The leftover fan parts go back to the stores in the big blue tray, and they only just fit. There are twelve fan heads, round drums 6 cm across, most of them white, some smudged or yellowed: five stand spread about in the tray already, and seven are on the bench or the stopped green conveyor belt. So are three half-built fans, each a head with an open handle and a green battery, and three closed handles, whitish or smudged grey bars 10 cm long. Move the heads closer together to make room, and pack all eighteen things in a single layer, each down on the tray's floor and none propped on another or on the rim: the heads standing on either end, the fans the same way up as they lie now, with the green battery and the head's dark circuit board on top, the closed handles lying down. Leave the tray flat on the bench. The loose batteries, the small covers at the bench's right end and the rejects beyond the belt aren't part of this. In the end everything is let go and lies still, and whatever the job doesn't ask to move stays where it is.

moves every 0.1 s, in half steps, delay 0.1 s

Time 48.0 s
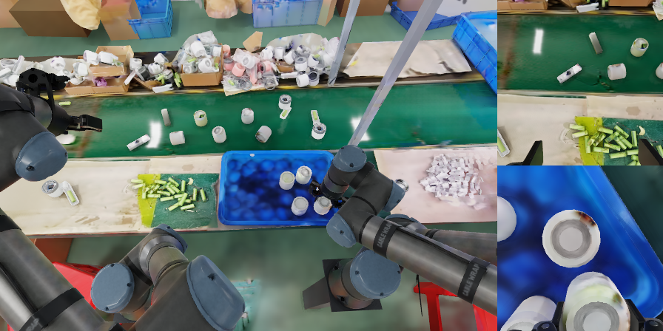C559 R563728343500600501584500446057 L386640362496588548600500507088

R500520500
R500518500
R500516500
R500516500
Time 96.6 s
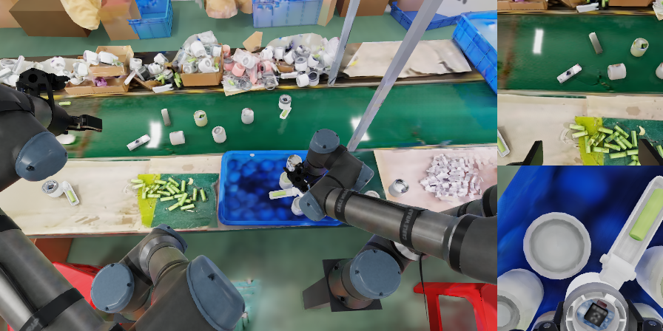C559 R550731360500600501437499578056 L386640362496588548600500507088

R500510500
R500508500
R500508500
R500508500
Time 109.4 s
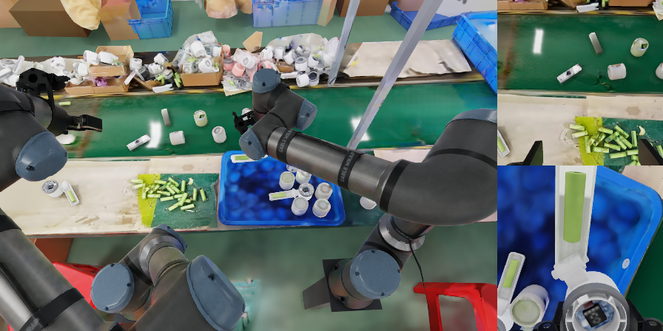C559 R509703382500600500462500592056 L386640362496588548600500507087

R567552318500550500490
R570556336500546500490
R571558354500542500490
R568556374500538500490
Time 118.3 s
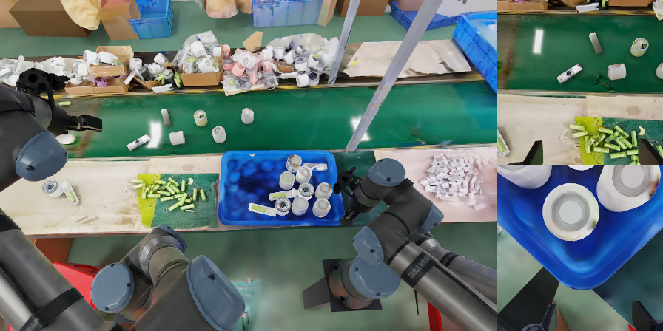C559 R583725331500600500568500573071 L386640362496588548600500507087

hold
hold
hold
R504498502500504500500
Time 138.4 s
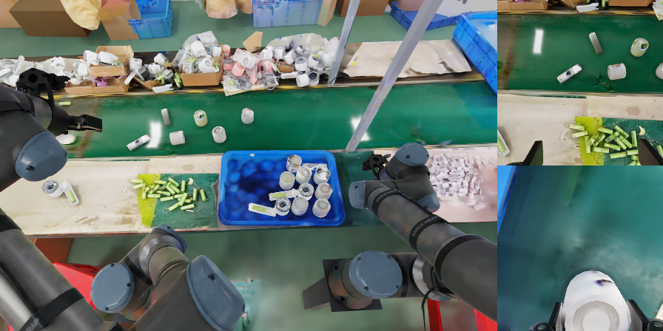C559 R611736352500600500592500540057 L386640362496588548600500507087

R500474502500500500481
R500464502500500500482
R500456502500500500481
R500452500
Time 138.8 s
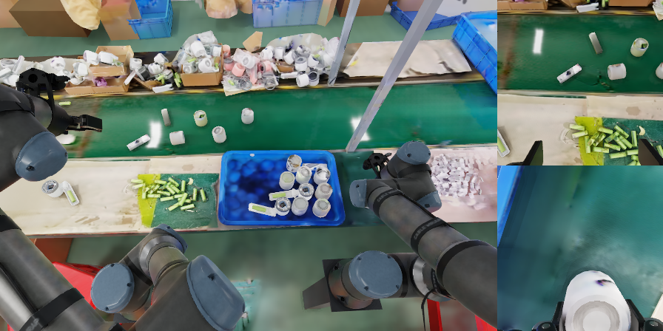C559 R611733352500600500592500540057 L386640362496588548600500507087

R500456500
R500456500
R500456500
R500454500
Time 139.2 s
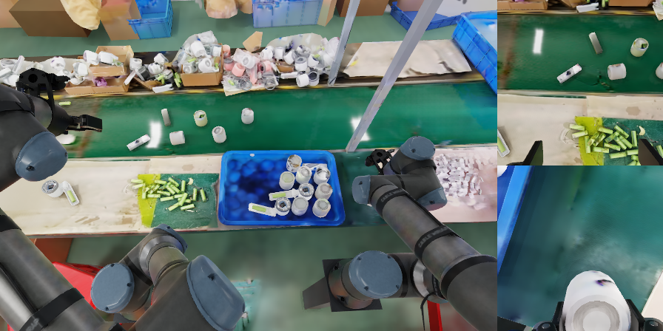C559 R611728352500600500592500540057 L386640362496588548600500507087

R500452500
R500452500
R500454500
R500466500
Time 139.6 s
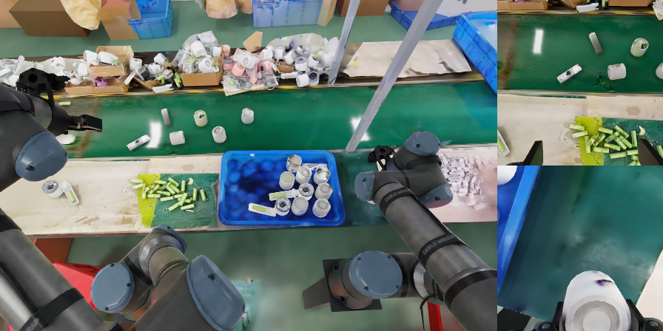C559 R611722352500600500592500540057 L386640362496588548600500507087

R500478500
R500488500
R500494502
R500498502
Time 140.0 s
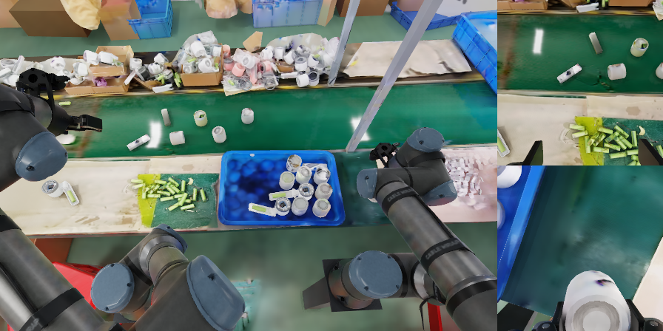C559 R611719352500600500592500540057 L386640362496588548600500507087

hold
hold
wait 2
R487500515500496500490
R451492553500484500490
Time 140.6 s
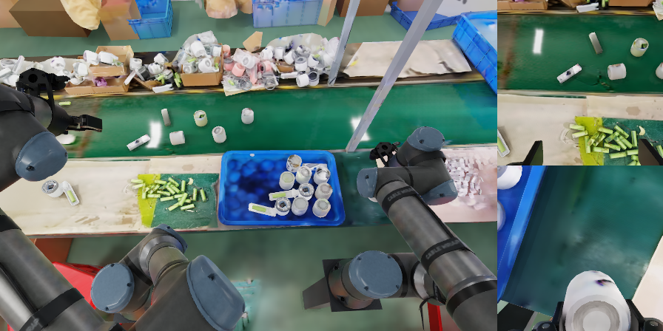C559 R611719352500600500592500540057 L386640362496588548600500507087

R393482606500468500490
R318472659500450500490
R335476640500456500490
R270478659500444500490
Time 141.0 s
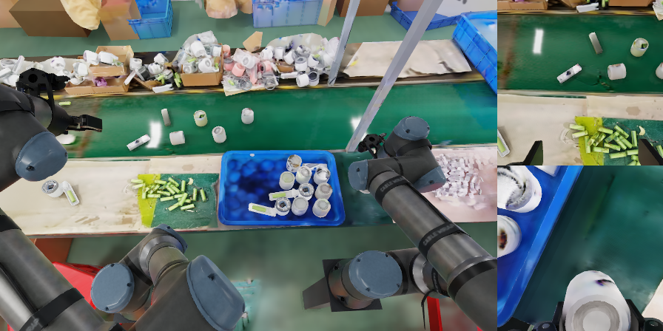C559 R598717366500600500585500552057 L386640362496588548600500507087

R319486615500458500490
R252490623500446500490
R304494588500460500490
R242500587500450500490
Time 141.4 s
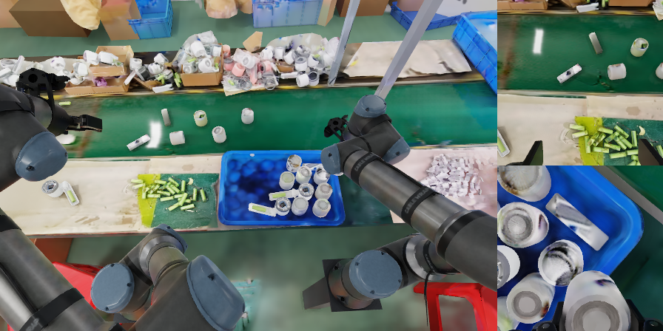C559 R573715381500600500573500569057 L386640362496588548600500507087

R300502560500462500490
R254508551500454500490
R247514535500454500490
R296512522500464500490
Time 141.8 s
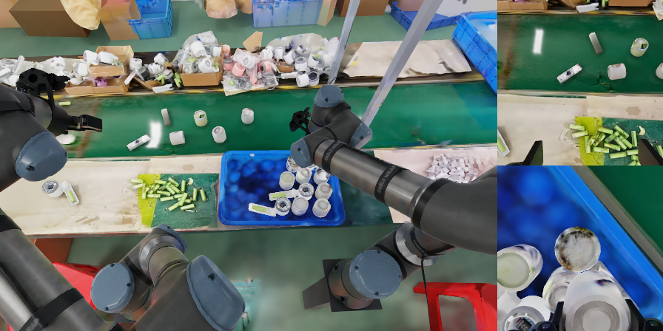C559 R546716389500600500559500581057 L386640362496588548600500507087

R331512510500470500490
R392508504500482500490
R436504500500490500490
R466502500
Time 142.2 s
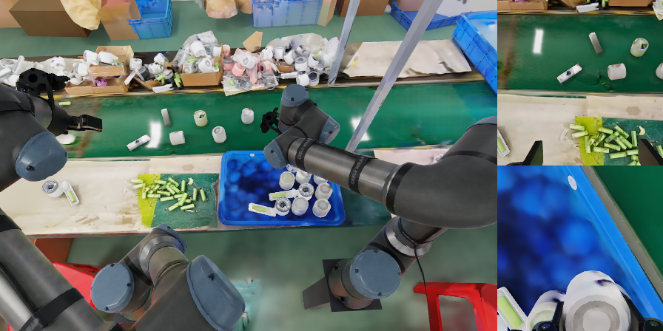C559 R527717390500600500549500587057 L386640362496588548600500507087

R484500499
R492500500
R496498500
hold
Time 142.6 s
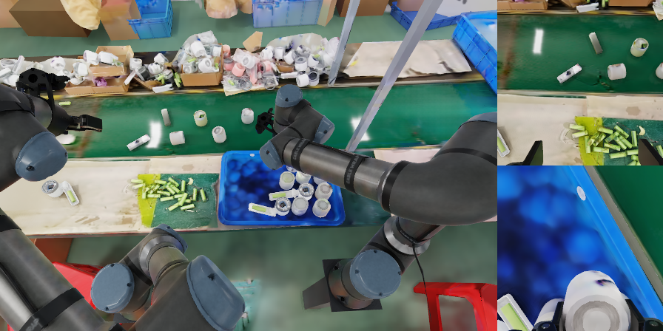C559 R525717390500600500549500587057 L386640362496588548600500507087

hold
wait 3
R502512500
R502524500
R502536500
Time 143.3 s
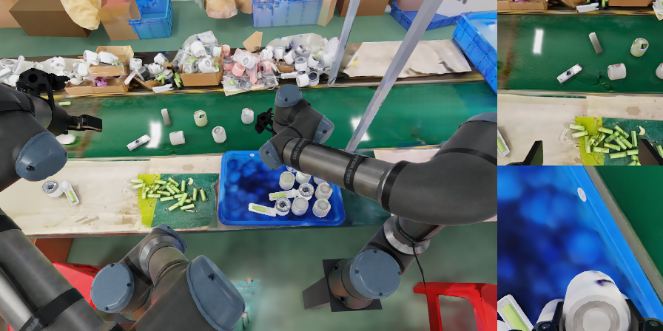C559 R524718390500600500549500587057 L386640362496588548600500507087

R502544500
R502544500
R502542500
R502538498
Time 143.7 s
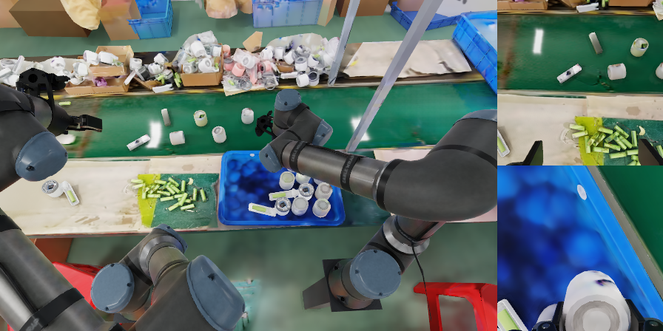C559 R525722390500600500549500587057 L386640362496588548600500507087

R502534498
R502532498
R502530500
R500528500
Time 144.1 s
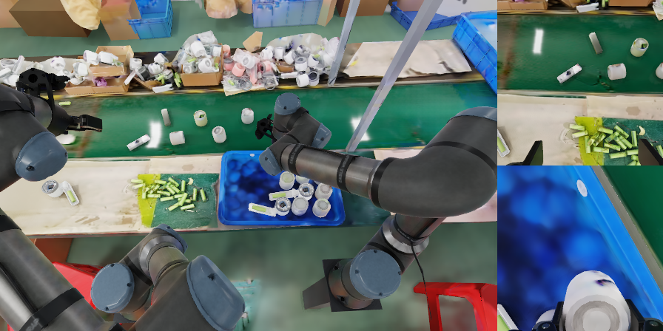C559 R525726390500600500549500587057 L386640362496588548600500507087

R500526500
R502524500
R502522500
R502520500
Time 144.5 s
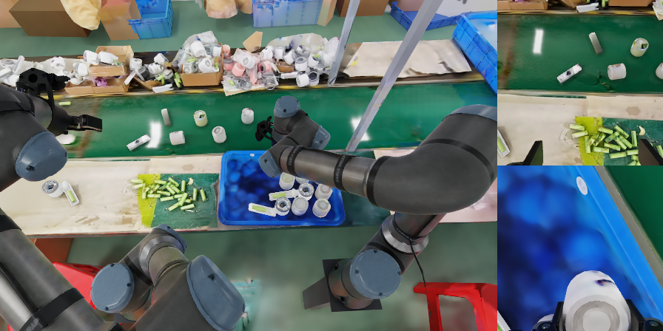C559 R525729390500600500549500587057 L386640362496588548600500507087

R502518500
R502516500
R502514500
R502512498
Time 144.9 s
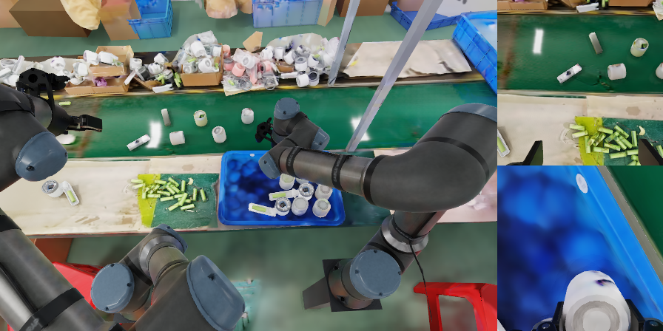C559 R525731390500600500549500587057 L386640362496588548600500507087

R502512498
R502512498
R500512500
R500512500
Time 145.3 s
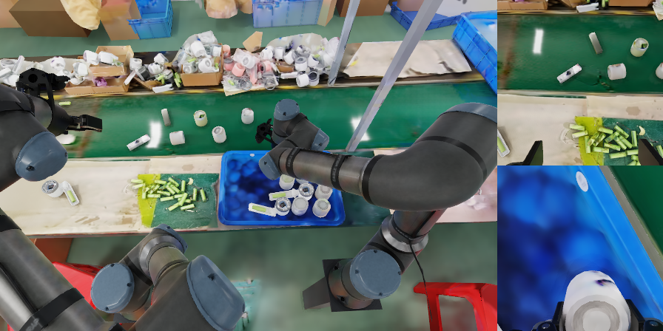C559 R525732390500600500549500587057 L386640362496588548600500507087

R500510500
R500510500
R502510500
R502510498
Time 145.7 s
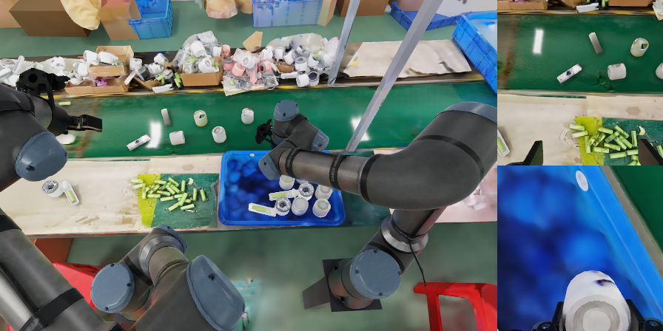C559 R525733390500600500549500587057 L386640362496588548600500507087

R502512498
R502510498
R502508500
R500506500
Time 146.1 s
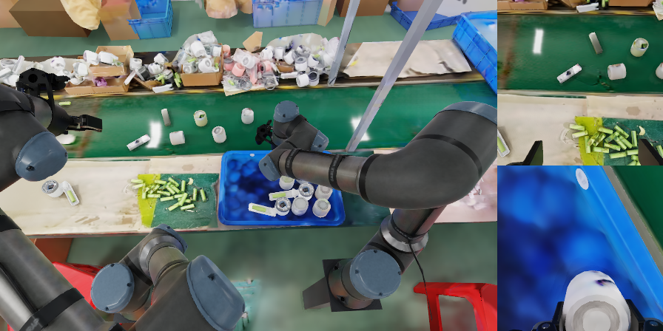C559 R525734390500600500549500587057 L386640362496588548600500507087

R500504500
hold
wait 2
R500502500500498500514
R502502500500498500514
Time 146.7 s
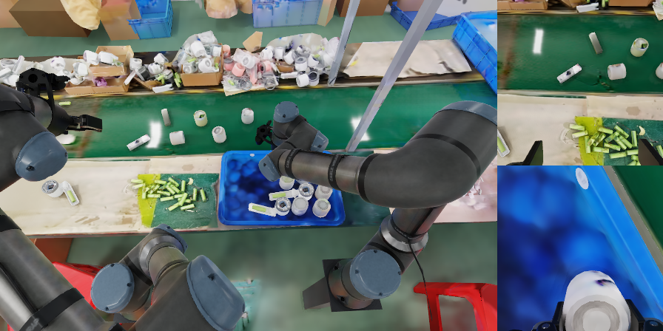C559 R525734390500600500549500587057 L386640362496588548600500507087

R502488500500498500514
R502476500500500500514
R500464500500500500514
R500454500
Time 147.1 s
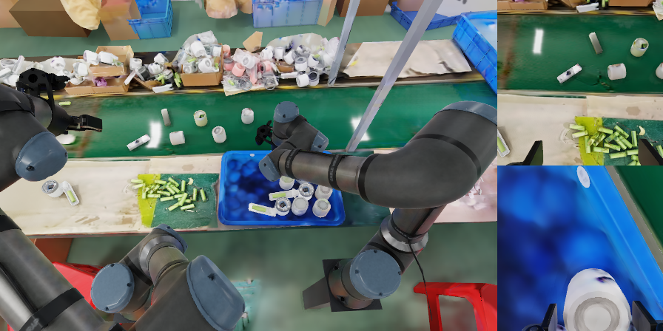C559 R525733390500600500548500588071 L386640362496588548600500507087

R500450500
R500448500
R498458500
R498470502
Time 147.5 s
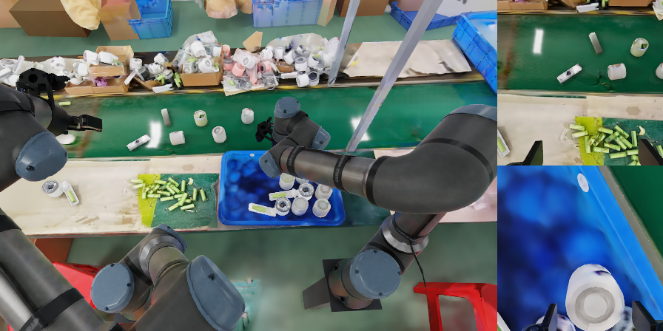C559 R525728390500600500548500588071 L386640362496588548600500507087

R498482502
R498490502
R500492502
R500494500
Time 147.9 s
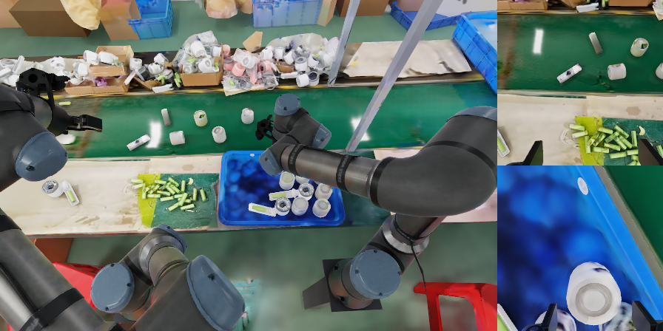C559 R525726390500600500548500588071 L386640362496588548600500507087

R500496500
hold
hold
hold
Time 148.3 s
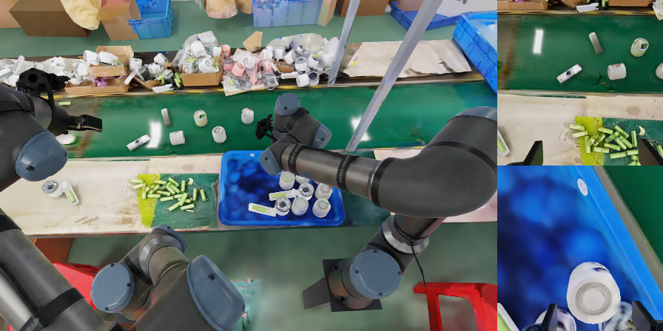C559 R525725390500600500548500588071 L386640362496588548600500507087

hold
R496500508
R482494527500504500500
R462488558500510500500
R442484593500518500500
R422480630500524500500
R406480661500530500500
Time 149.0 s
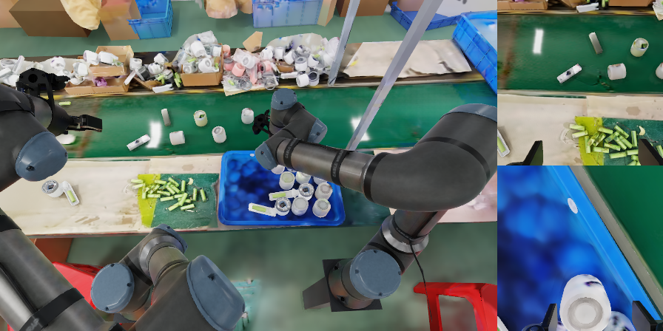C559 R520723398500600500552500585071 L386640362496588548600500507087

R397484686500534500500
R392490704500538500500
R395498714498540500500
R401508716498542500500
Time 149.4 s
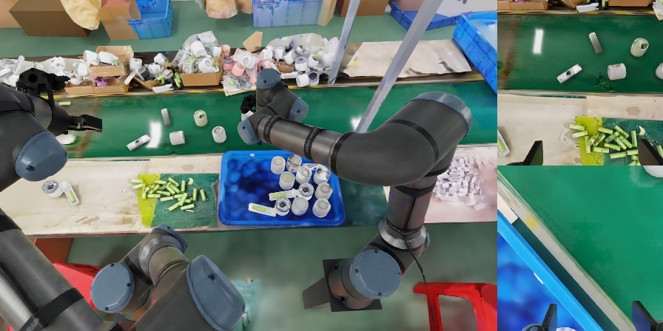C559 R507721420500600501564500577071 L386640362496588548600500507087

R413516709498542500500
R424526696500540500500
R439532675500538500500
R453534649500532500500
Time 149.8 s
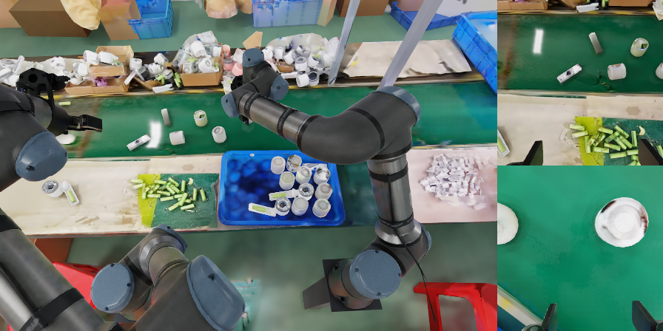C559 R496723445500600500576500565071 L386640362496588548600500507087

R467532620500528500500
R479526587500520498500
R489520555498514498500
R494514532498508498500
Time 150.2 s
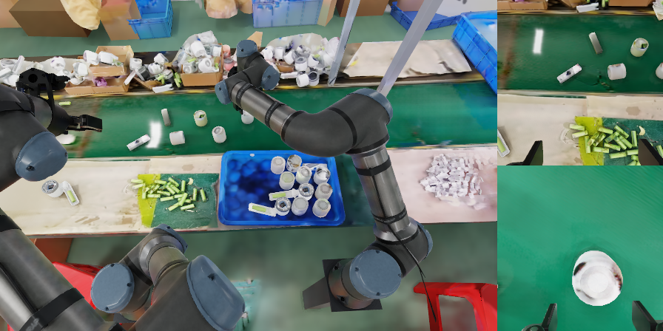C559 R492726459500600500583500556071 L386640362496588548600500507087

R499510516
R500508508
R502506504
R502504502
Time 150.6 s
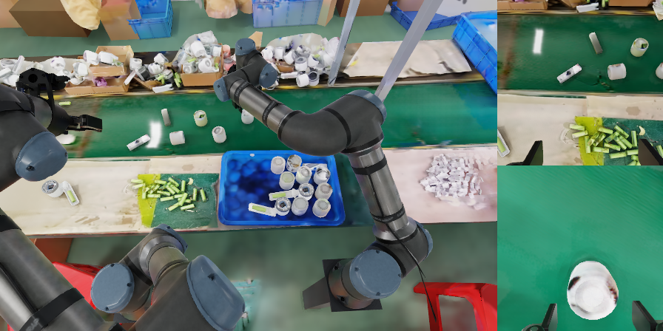C559 R492726461500600500584500555071 L386640362496588548600500507087

hold
hold
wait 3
R498522500
R498564500
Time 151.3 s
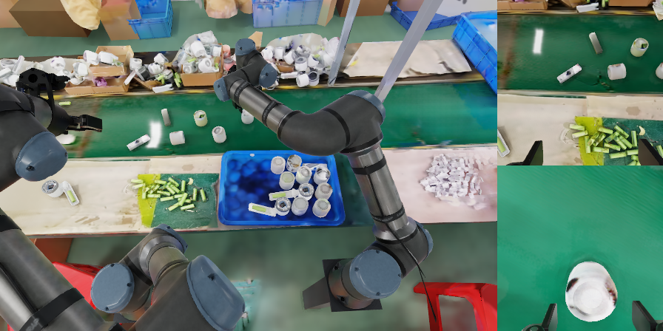C559 R492727461501600499584500555071 L386640362496588548600500507087

R498586502
R498580500
R498558500
R500534500
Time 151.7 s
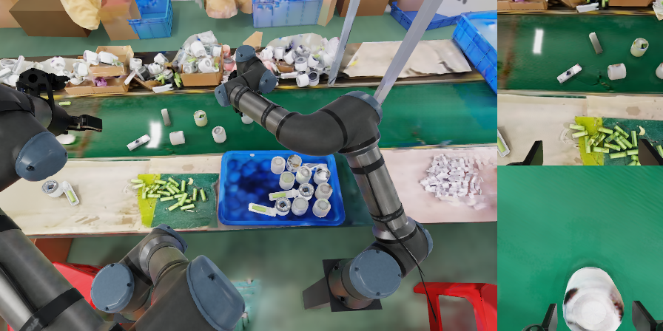C559 R492736461500600500584500555071 L386640362496588548600500507087

R500518500
R498508500
R498504500
hold
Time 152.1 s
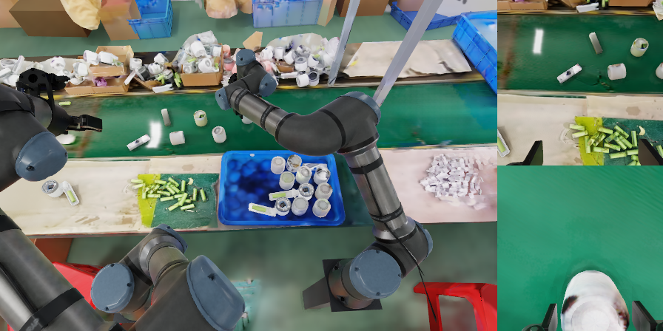C559 R492738461500600500584500555071 L386640362496588548600500507087

hold
hold
hold
hold
R500498500502500500468
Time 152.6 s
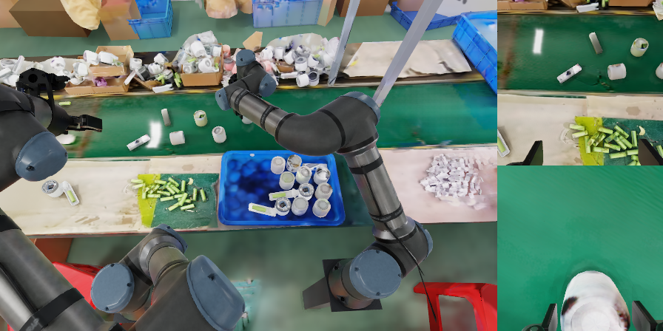C559 R492738461500600500584500555071 L386640362496588548600500507087

R500498500502500500468
R500498500500500500468
hold
R500484500500500502476
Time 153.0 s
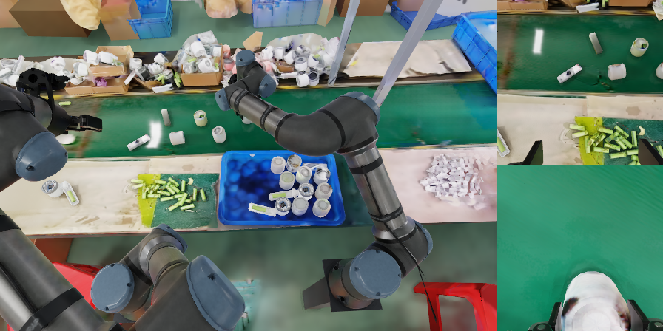C559 R492738461500600500584500555056 L386640362496588548600500507087

R500474500500500502483
R500462500500500502483
R500454500500500500483
R502460502
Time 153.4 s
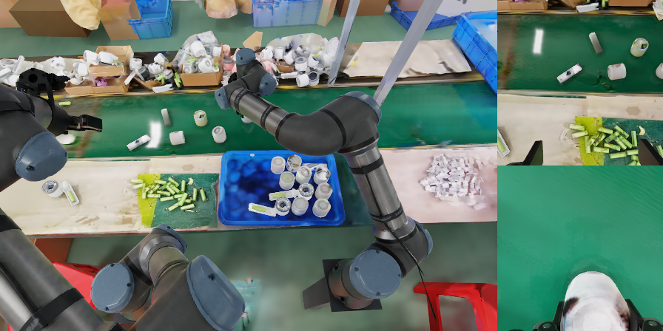C559 R492735461500600500584500555056 L386640362496588548600500507087

R502458502
R502458502
R502454502
R502452502
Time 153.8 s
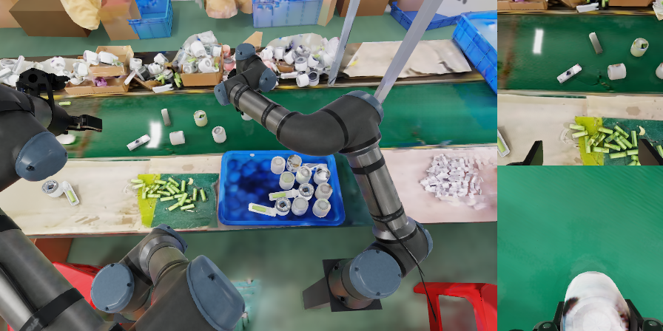C559 R492730461500600500584500555056 L386640362496588548600500507087

R502458500
R500470500
R500480500
R500490502
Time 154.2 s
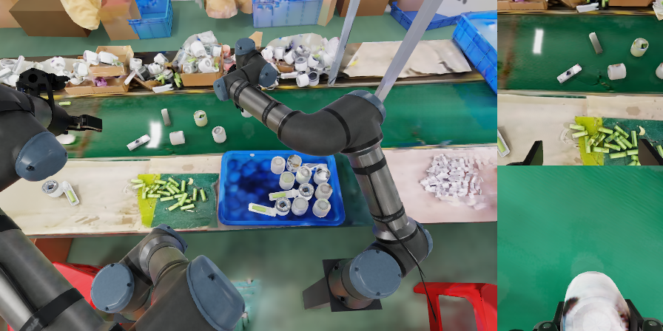C559 R492726461500600500584500555056 L386640362496588548600500507087

R500494502
hold
hold
hold
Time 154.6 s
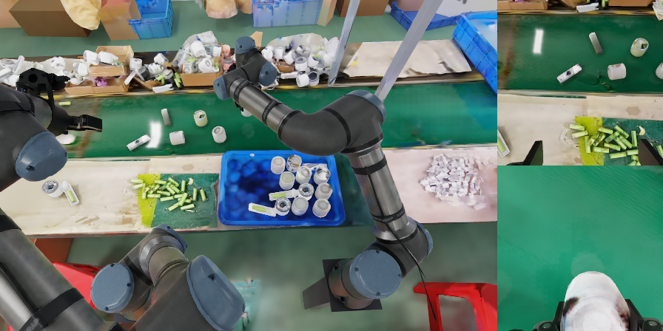C559 R492725461500600500584500555056 L386640362496588548600500507087

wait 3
R500500494
R499494476500498500490
R497486448500496500490
R497476414500492500490
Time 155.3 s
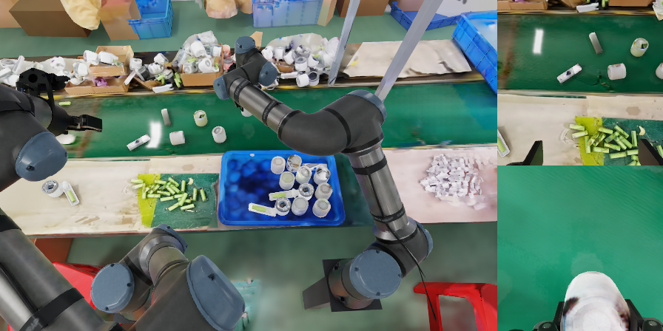C559 R492724460500600500584500555056 L386640362496588548600500507087

R497468378500490500490
R505464344500488500490
R515464315500486500490
R528468293500486500490
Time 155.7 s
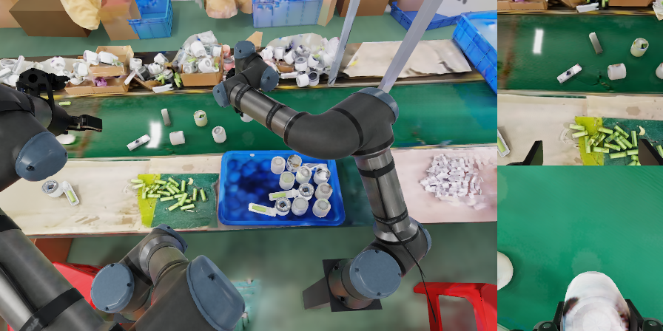C559 R492721445500600500581500558056 L386640362496588548600500507087

R543476278500486502490
R556486273500486502490
R568496276500486502490
R573504288500486500490
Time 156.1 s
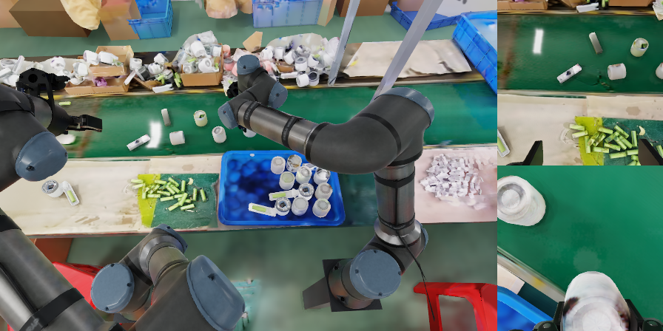C559 R497718419500600500578500563056 L386640362496588548600500507087

R573510310500488500490
R568514342500490500490
R553514383500492500490
R537510424
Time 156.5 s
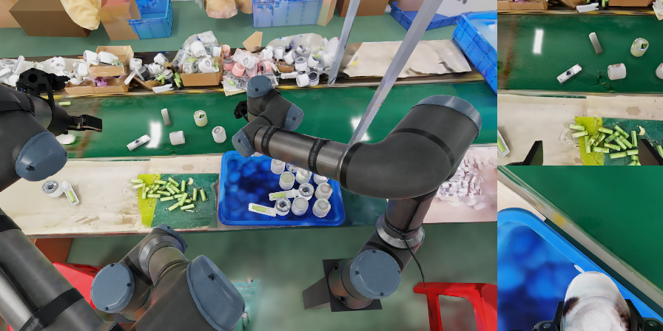C559 R505719397500600500574500567056 L386640362496588548600500507087

R521506455
R509504477
R505502488
R500502494
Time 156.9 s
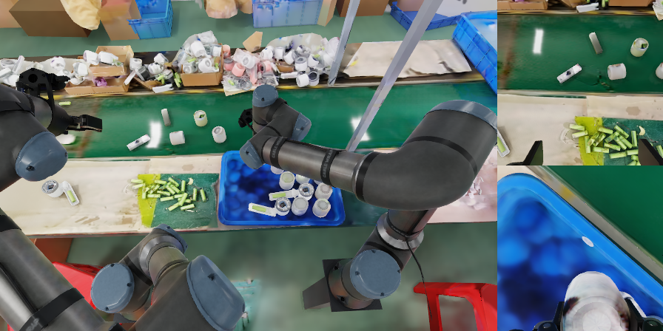C559 R508719392500600500573500568056 L386640362496588548600500507087

R500500496
hold
hold
hold
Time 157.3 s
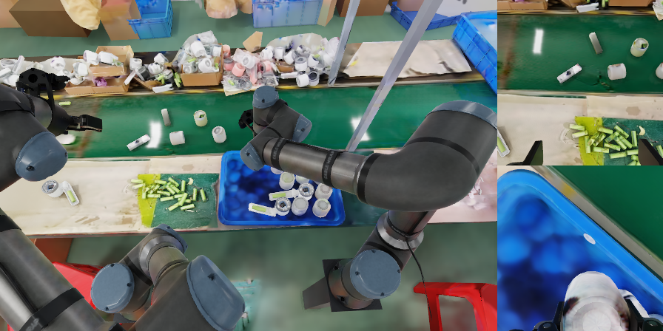C559 R508719391500600500573500568056 L386640362496588548600500507087

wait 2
R500512502
R500522502
R500532502
R500540500
R500540500
R500538500
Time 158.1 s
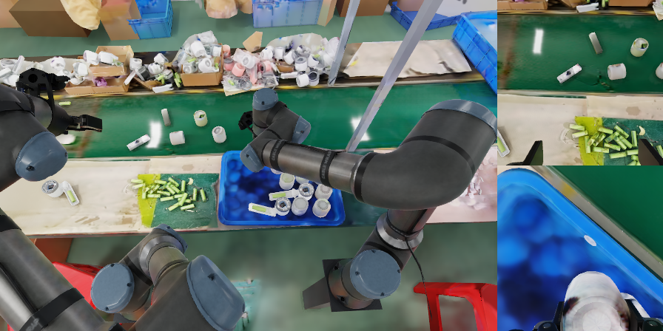C559 R508723392500600500573500568056 L386640362496588548600500507087

R502532500
R502530500
R502528498
R502526498
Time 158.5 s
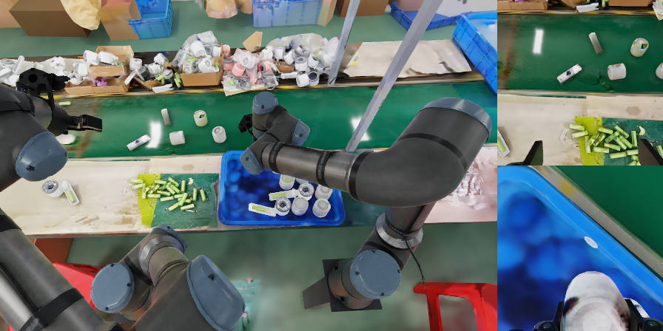C559 R508726392500600500573500568056 L386640362496588548600500507087

R502524498
R502522498
R502520500
R502520500
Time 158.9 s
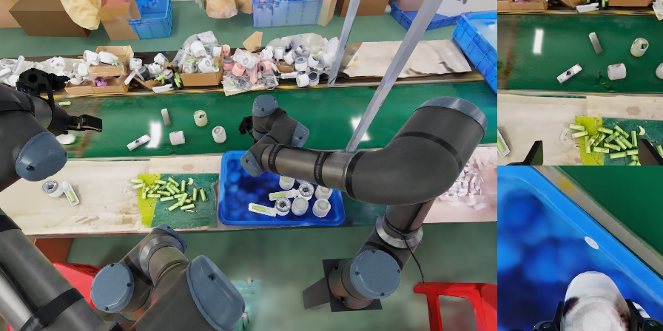C559 R508729392500600500573500568056 L386640362496588548600500507087

R502518500
R502516500
R502514500
R502514498
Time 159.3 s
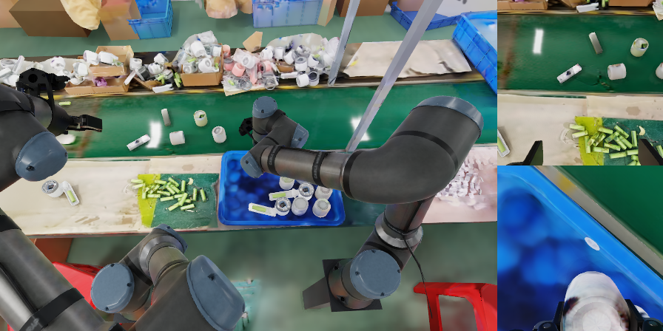C559 R508731392500600500573500568056 L386640362496588548600500507087

R502512498
R502512498
R502512500
R502512500
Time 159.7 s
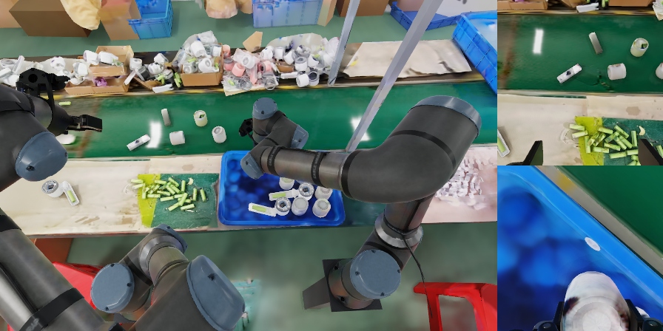C559 R508732392500600500573500568056 L386640362496588548600500507087

R502512500
R502512500
R502512498
R502512498
